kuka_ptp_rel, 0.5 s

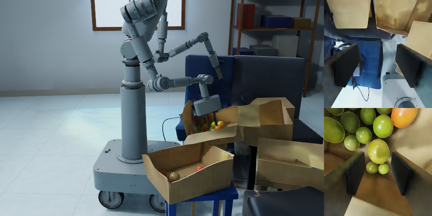R joints 138 -86 -132 -71 11 75 -70, 485 -124 216, 26 3 -96, 91 31 26, 41. L joints -109 -97 119 -120 19 98 -21, 541 300 421, 40 1 -92, 1 -100 0, 59. Base. Head -24 71. Camera 392 -2062 1027, -11 93 -34, 99 11 0

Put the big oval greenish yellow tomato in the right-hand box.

R: PTP_REL {A1 0.28, A2 -0.30, A3 -0.07, A4 1.81, A5 -0.13, A6 -1.21, A7 0.01}
R: GRIP(44.3)
L: GRIP(57.5)
